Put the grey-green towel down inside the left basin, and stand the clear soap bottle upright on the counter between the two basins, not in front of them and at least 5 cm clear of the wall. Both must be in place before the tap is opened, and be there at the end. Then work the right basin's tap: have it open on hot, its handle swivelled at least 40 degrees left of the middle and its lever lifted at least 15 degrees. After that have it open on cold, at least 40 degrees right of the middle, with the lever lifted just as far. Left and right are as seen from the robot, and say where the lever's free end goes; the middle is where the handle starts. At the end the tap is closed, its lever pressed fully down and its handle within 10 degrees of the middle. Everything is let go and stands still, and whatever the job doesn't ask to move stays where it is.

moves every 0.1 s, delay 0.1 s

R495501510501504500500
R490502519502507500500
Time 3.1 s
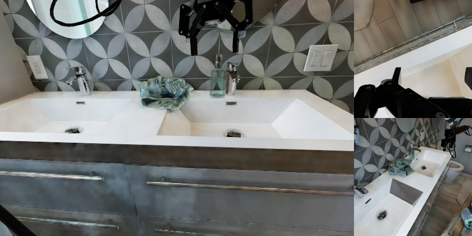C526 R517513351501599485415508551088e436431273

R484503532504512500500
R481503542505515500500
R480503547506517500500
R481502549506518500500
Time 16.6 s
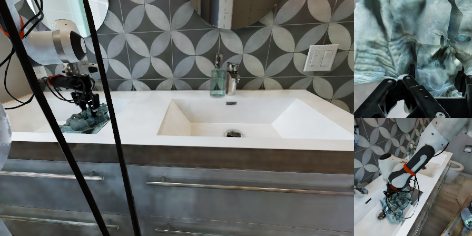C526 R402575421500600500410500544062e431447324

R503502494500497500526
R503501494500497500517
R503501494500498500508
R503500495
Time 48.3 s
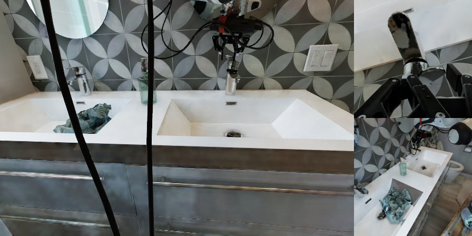C526 R550526444508592538410490543045e464460330

R489500506502516503500
R490500507502514503500
R491500507502514502500
R492500509502514502500
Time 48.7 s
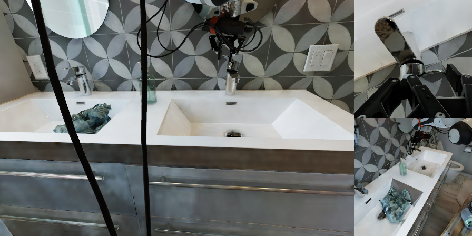C526 R548527445511591540417486554045e462458330

R491500510502514502500
R492500508502511502500
R494499506501508501500
R497499504500506500500
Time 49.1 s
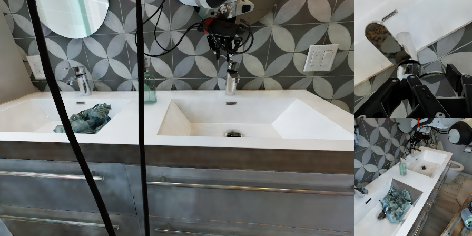C526 R546527447512591540422484560045e461458330

R498499503500504500500
R499499503500504500500
R499499503500504500500
R499499503
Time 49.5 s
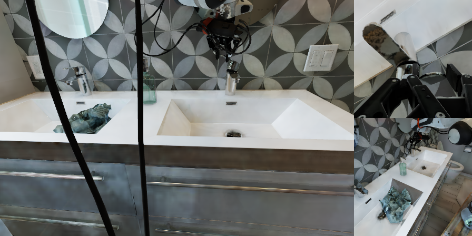C526 R546527447512591540423483562045e460458330

R499499502
R500499502
hold
hold
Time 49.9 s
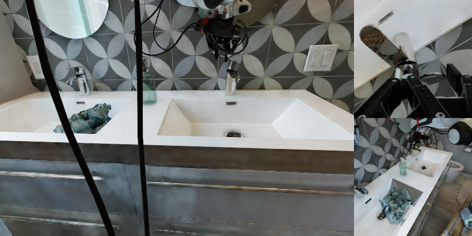C526 R545527448513591540425482563045e459458331

R502500500
R502500500
R502500500
R502500500
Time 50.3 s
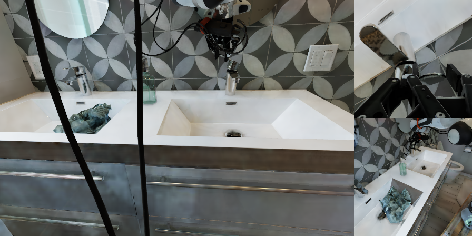C526 R545526448513591540425483563045e459458331

hold
R506500494498491498500
R510500488496483497500
R515501484494476496500
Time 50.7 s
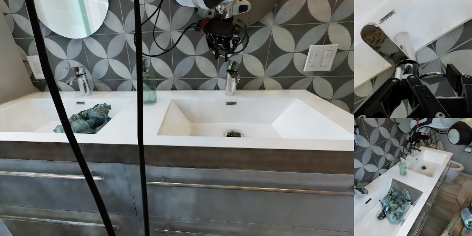C526 R547526446513591539420487558045e461458330

R517501481493472496500
R520501482493470495500
R524501484494470494500
R526502489495469494500
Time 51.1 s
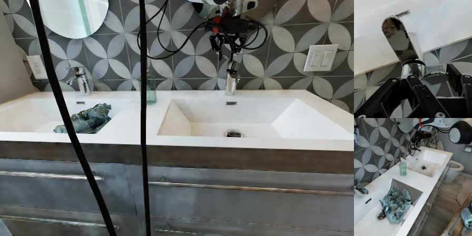C526 R550526442509592537408493539045e464459329

R528503493496469493500
R529503498497470492500
R530504501498471491500
R530504504499472491500
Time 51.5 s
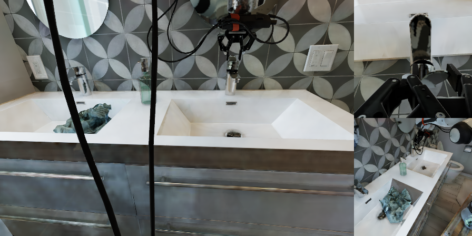C526 R557525439507593536401502513045e469461328

R529504506500472491500
R528504509502474492500
R525504510502476493500
R522504511503479495500
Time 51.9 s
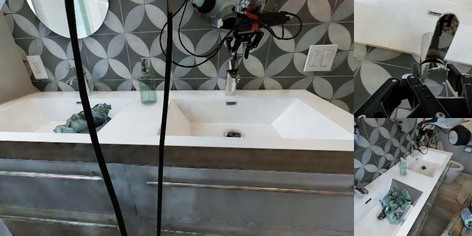C526 R564525440507592538401512489045e474466329

R516504509502485497500
R513504510503487498500
R511503511503488498500
R509503511503487499500
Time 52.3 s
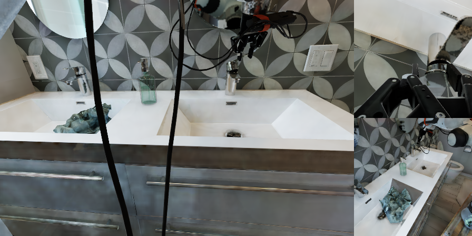C526 R567526441507591540404516478045e478470330

R509503512504487499500
R510502512504486499500
R508502511504489500500
R505502509504492501500
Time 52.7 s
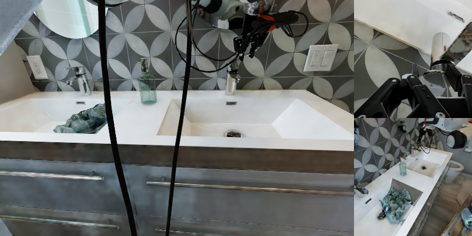C526 R570526443505591542407519470045e481474330

R503502508503494501500
R501502507503495502500
R500502506503496502500
R499502505503496502500
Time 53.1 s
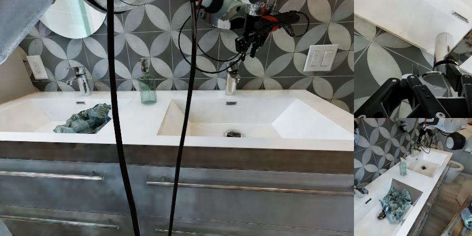C526 R570526443505590542407520468045e482476331

R500501504502496502500
R500500503502497501500
R500498502
R500498501
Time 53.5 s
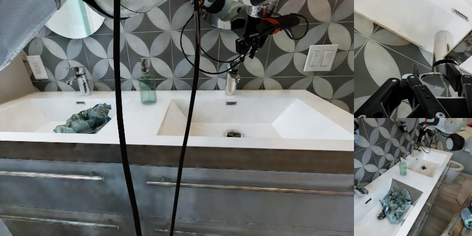C526 R571527444502590544408519466045e483478331

R499498501
R499498500
R499498500
R499498500
R499498500
R499498500
R493498495498508502500
R487499490496516505500
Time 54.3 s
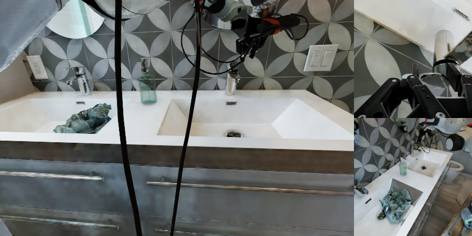C526 R571527444502590544408519466045e483478331

R480499487494523507500
R474500483493527508500
R470500483493528509500
R465501484494529511500
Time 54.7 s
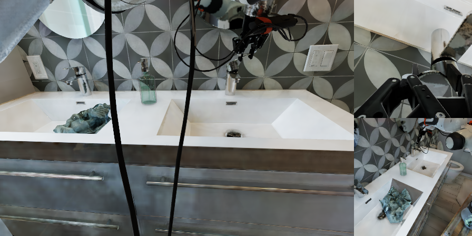C526 R567526443505591540401510489045e479473331

R462501488496527511500
R463503489496526511500
R470505488497524509500
R477506487497521507500
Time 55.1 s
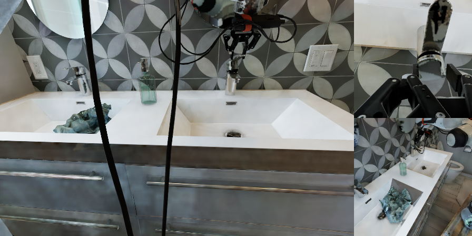C526 R558525444504592538400500509045e474468331

R486500485497511503500
R492494484497501499500
R498482487497499498500
R501471489497499498500
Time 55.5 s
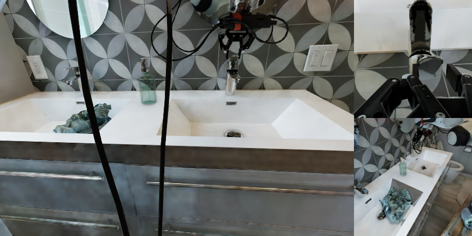C526 R556523444504592539401498515045e471465330

R503475490496499499500
R505482490496500499500
R507493489496501499460
R507502488495501499460
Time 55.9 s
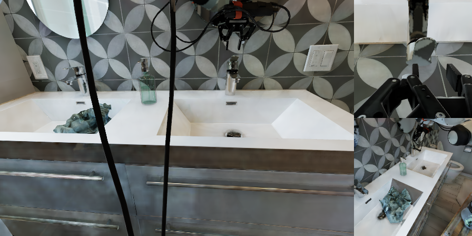C526 R555515444504592540401499513041e471464330

R506506489495501500460
R506507489495501500469
R506506490496502499478
R507507491496502499488
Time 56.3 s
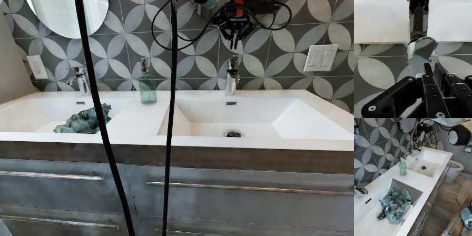C526 R556515443504592539401499513003e472464329

R505506493497502500500
R503505495497502500500
R502502498
hold
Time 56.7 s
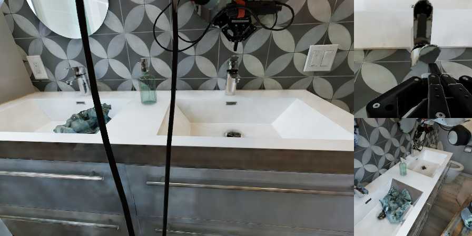C526 R557517441505593536401500514000e472464329

hold
hold
hold
hold
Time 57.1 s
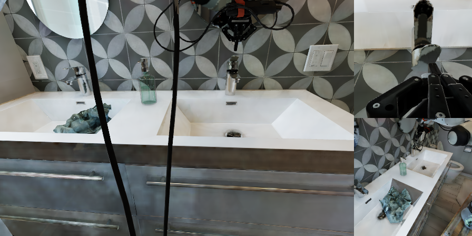C526 R557516442505593535401500515000e472465330

R499509495
R498517491
R497522486
R496524483
R494522481
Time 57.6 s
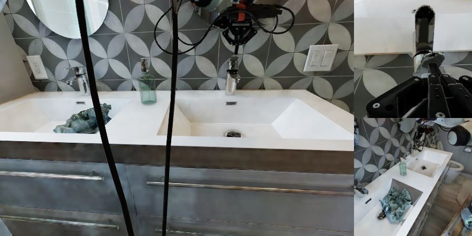C526 R558522440505594534401499516000e472464329

R490520478502498499500
R489517479501497500500
R489520480501497500500
R490521483500497501500
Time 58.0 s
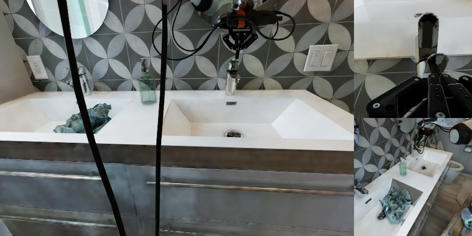C526 R558525438506593535401500517000e470462328

R490519486501497501500
R490519489501497501500
R490518491501497500500
R490517493502497500500
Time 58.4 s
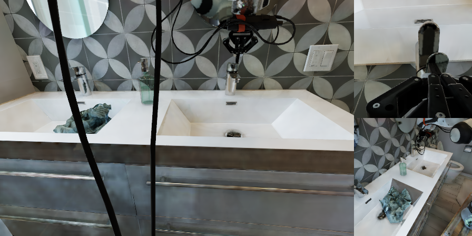C526 R558528436506594534401500517000e470461327

R491518493502497500500
R490521493502497501500
R490524493501497501500
R490524493501497501500
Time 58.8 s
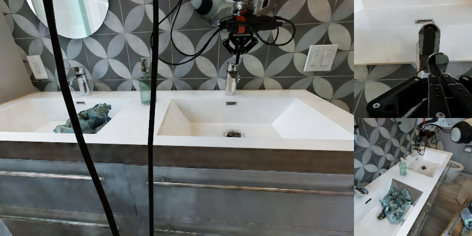C526 R558528436507593535401501517000e469460327

R490523493501497501500
R490524493500497501500
R490524493500497502500
R490524494500497502500
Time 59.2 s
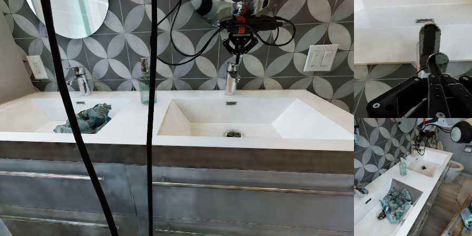C526 R558528436507593535401501517000e469460327

R490524494500497502500
R490524494500497502500
R490523493500497502500
R490524494500497502500
R492514495500497502500
R494505496500497502500
R496487494500497502540
R498468493500497502540
R498454481500497501540
R497445470501498500540
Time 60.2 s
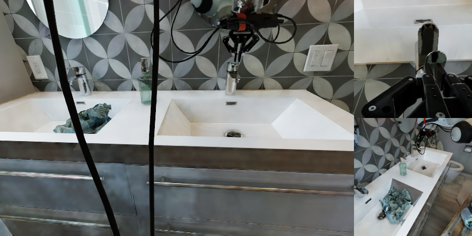C526 R558523435506594535401500516021e469459326

R494452466501498500540
R491460466501498501540
R488478474500497501540
R488492481500497501540
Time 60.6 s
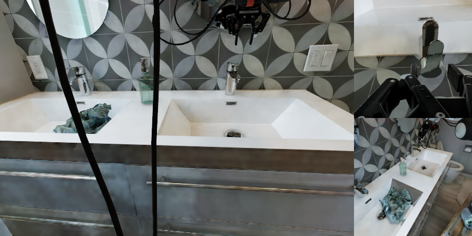C526 R560509428507593536401501517057e468455322

R488501488500497501531
R489505491500497501522
R490504492500497501513
R490502493500497501500
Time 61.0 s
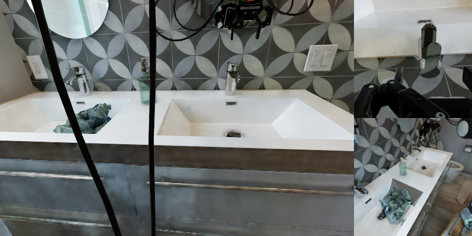C526 R559509426506593535401500517088e467453320

R491501494500497501500
R491503494
R493506495
R496507497
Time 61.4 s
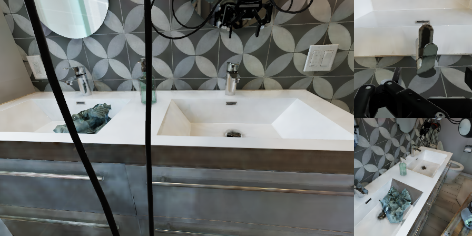C526 R557507425505593536401500514088e467451319

R500506499
R502504501
R504501503
R504499503
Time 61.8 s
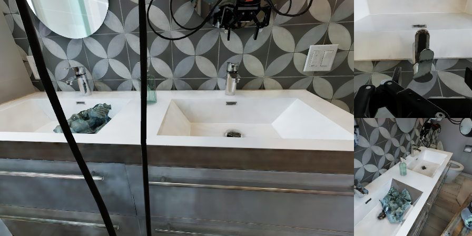C526 R556509424504594535401499514088e466451318

R504499503
R503499503
R503500502
R502500502
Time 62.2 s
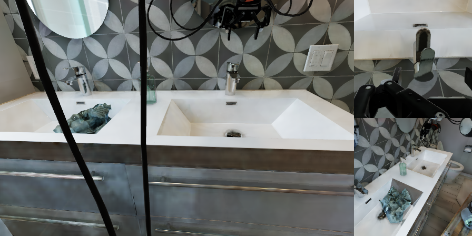C526 R556509424504593535401499514088e466451318

R502500502
R502500502
R502500502
R502500502
R502500502
R502500502
R502500502
R502501501
R501501501
hold
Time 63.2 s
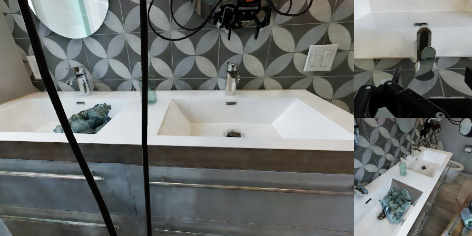C526 R557509425505593535401500514088e466451318

hold
hold
hold
hold
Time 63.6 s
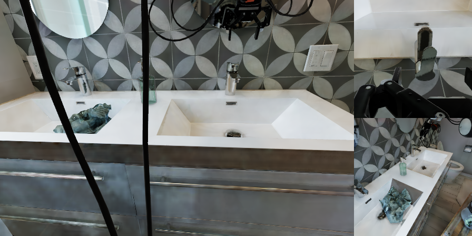C526 R557509425505593535401500514088e467451319

hold
hold
hold
hold
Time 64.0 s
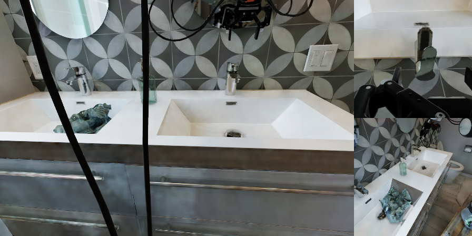C526 R557509425505593535401500514088e467451319

hold
hold
hold
hold
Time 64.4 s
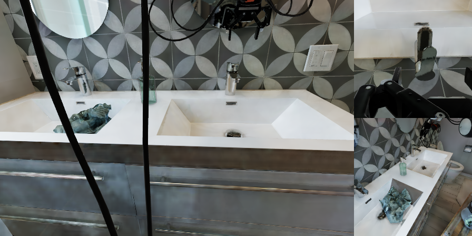C526 R557509425505593535401500514088e467451319

hold
hold
hold
hold
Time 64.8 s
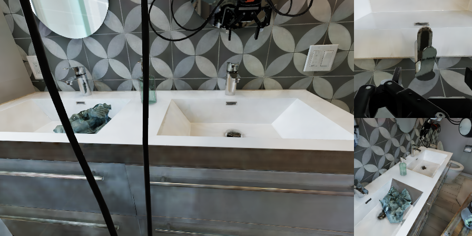C526 R557509425505593535401500514088e467451319

done
